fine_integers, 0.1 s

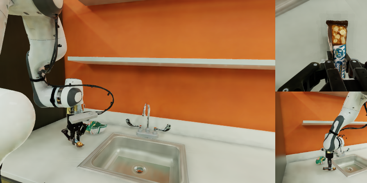R 475 166 150, 0 0 -100, -92 39 0, 22. Camera -97 -334 550, 95 26 -16, 27 -96 4
47523,16614,14979,17262,-26185,32,2193

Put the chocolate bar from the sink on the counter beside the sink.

47935,17394,13498,17211,-26197,-13,11
